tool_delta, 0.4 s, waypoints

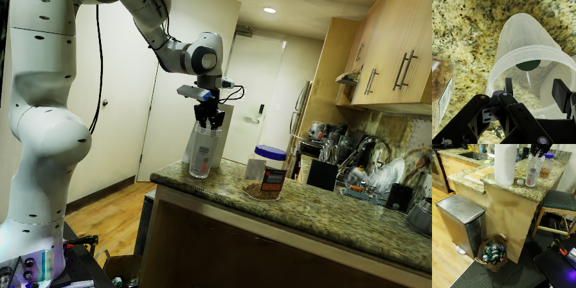R 10 172 1083, 20 96 20, -71 0 71, 50. Camera 344, 4 19 98, 97 -22 0

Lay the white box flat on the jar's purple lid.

R494510444505494505499
